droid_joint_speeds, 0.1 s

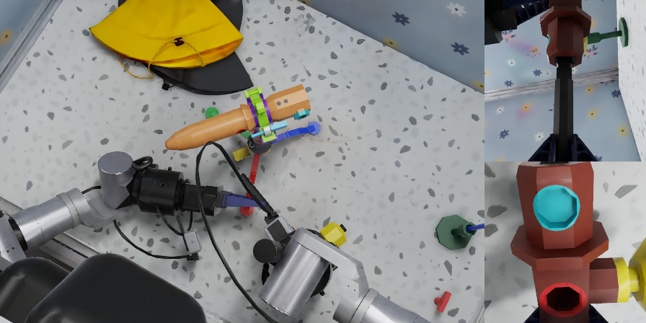R joints -68 -64 80 -131 -58 84 -68, 276 -215 111, 14 -10 -99, 90 -40 17, 26. L joints -10 19 -31 -74 137 49 -41, 329 -65 127, 31 -95 4, 20 2 -98, 13. Camera 191 -101 1317, 16 9 -98, 48 -87 0

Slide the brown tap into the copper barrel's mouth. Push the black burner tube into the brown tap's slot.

[0.00, -0.01, 0.01, 0.01, 0.01, 0.02, 0.01, 1.00, 0.02, -0.03, -0.02, -0.01, -0.01, -0.02, 0.03, 1.00]
